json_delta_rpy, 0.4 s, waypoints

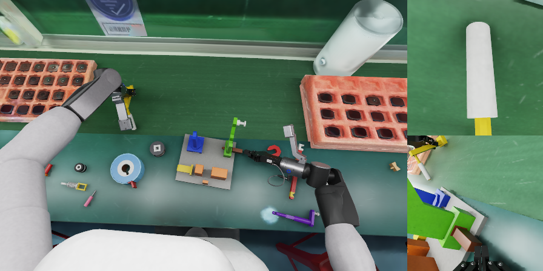R 363 -192 26, 36 82 -44, 35 -55 -75, 0. L 601 314 16, 37 12 -92, -26 97 2, 20. Camera 142 -32 841, 33 1 -94, 4 -100 0

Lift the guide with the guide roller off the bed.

{"right": {"position": {"x": -0.2, "y": 0.0, "z": -0.2}}, "left": {"position": {"x": -0.1, "y": -0.1, "z": 0.2}, "rotation": {"roll": 0.0, "pitch": 0.2, "yaw": -0.1}, "grip": 0.12}}
